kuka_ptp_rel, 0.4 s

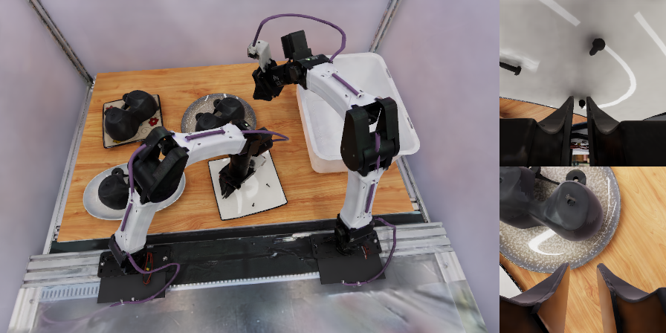R joints 16 110 94 -29 -35 -28, 460 -90 174, 40 70 -59, 86 -50 -1, 30. L joints -55 126 94 -70 -1 -10, 187 32 23, -12 17 -98, -72 -70 -4, 10. Camera -166 -18 847, 47 -3 -88, -8 -100 -1

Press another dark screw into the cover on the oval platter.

R: GRIP(30.0)
L: PTP_REL {A1 0.14, A2 0.03, A3 0.18, A4 -0.67, A5 -0.09, A6 0.19}
L: GRIP(0.0)
